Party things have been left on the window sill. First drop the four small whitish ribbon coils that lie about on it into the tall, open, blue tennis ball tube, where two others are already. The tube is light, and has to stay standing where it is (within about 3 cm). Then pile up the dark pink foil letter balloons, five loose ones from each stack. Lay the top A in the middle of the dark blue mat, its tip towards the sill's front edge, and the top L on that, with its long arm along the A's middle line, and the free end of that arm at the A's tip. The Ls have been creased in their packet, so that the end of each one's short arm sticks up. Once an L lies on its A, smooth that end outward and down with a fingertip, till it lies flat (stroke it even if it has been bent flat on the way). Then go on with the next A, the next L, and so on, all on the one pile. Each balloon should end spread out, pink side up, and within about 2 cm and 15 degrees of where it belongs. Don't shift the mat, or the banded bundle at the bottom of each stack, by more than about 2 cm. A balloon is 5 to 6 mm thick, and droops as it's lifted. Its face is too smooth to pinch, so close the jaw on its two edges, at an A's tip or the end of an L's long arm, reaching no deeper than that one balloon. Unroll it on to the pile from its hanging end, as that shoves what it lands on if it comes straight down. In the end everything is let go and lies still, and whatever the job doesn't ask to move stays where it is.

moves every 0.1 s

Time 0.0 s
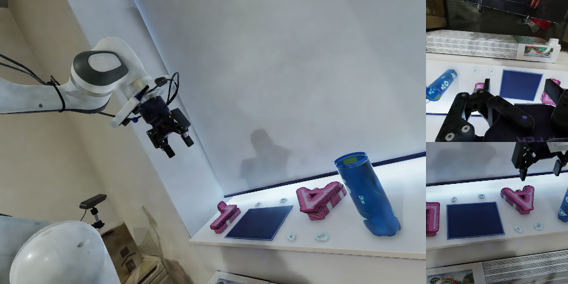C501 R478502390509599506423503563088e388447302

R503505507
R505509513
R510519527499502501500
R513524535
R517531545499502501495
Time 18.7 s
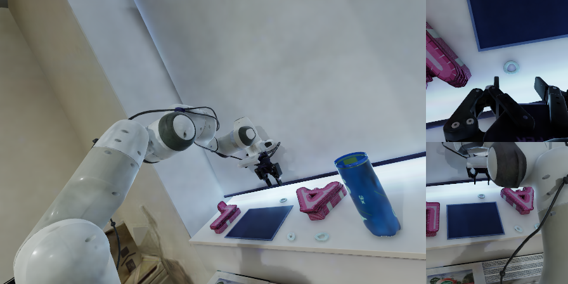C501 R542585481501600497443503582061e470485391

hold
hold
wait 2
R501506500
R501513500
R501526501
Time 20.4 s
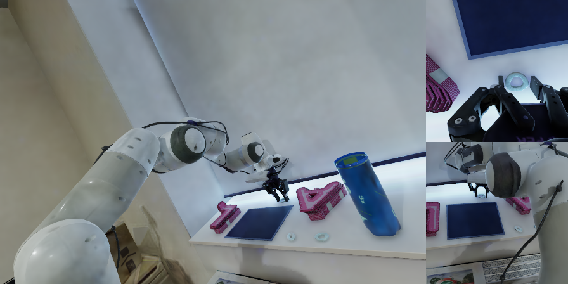C501 R542605481501600498443503582043e472496394

R500500500499500500460
R501500499499500500462
R500501500500500500471
R501501501500500500480
R500501500500500500481
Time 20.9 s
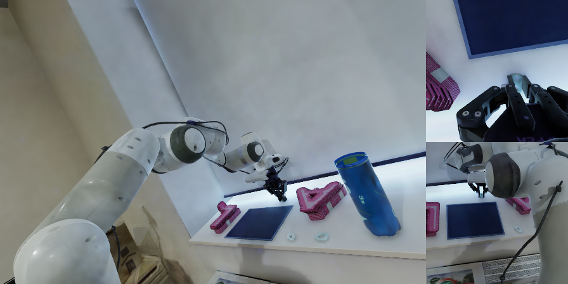C501 R543605481502600497443503582019e472495394

R500501500500500500481
R500501500500500500481
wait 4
R500493500
R500485500
R500470500
R498459499
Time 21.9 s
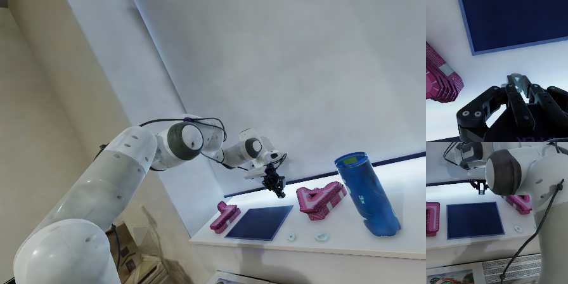C501 R543598481502600497443504582019e471493393

R498464499
R498474499
R499489500
R499495500
R499497499
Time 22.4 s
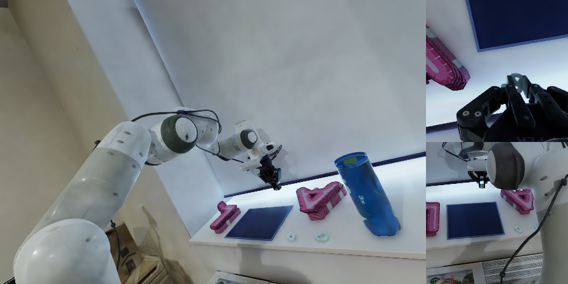C501 R543589481502600497443504582019e470487392

R499497500
R499497500
R499498500
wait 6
R502496493
R504492486
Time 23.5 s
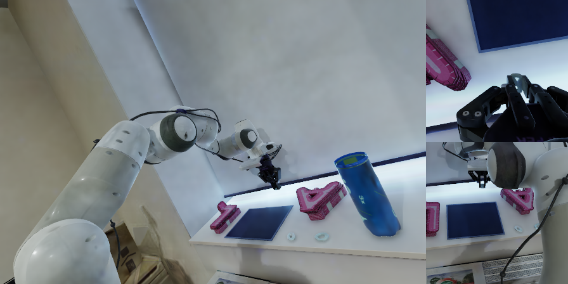C501 R543588479501600497443504582019e470485390

R509484472
R511480464
R513474454
R514472449
R515470446
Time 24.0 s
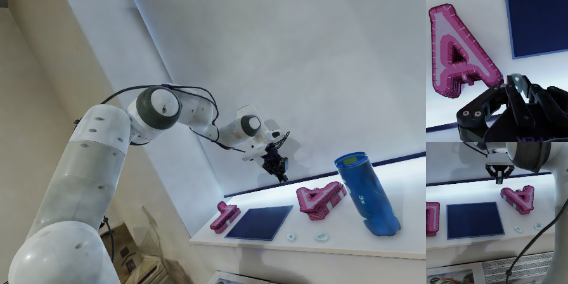C501 R550575457501600497443504582019e469468379

R515471446
R515471447
R515471447
R516471448
R515471447
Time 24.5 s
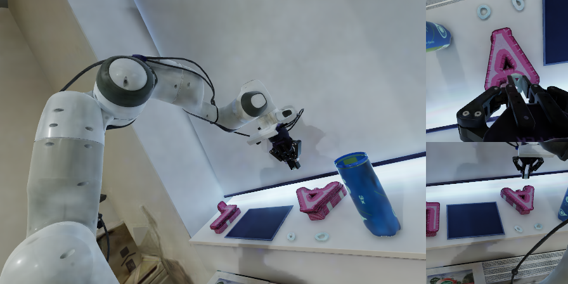C501 R559559429502600497443504582019e465454364

R515473446
R516475445
R517481444
R517485443
R517492443
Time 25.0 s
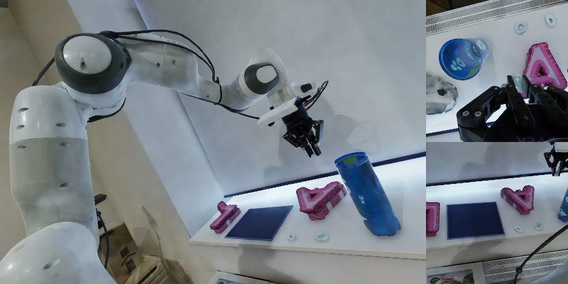C501 R568548399502600497443504582019e462447353

R517496443
R515502453
R513505462
R508506477
R507505483
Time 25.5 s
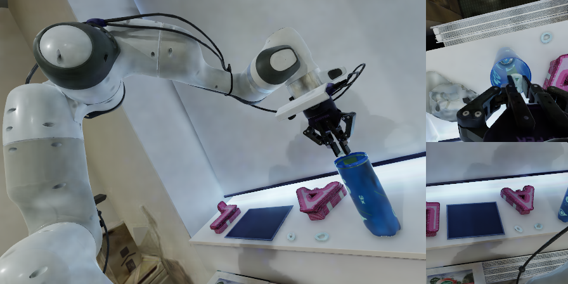C501 R574549378501600497443503582019e463446348

R504502493
R503501499
R501500502
hold
hold
